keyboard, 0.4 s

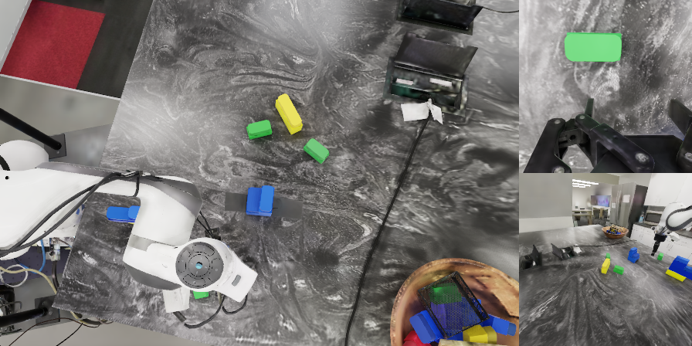R -93 915 -2, -1 100 1, -19 -1 98, 88. Camera 961, 0 97 23, 100 0 0

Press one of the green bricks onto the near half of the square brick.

-
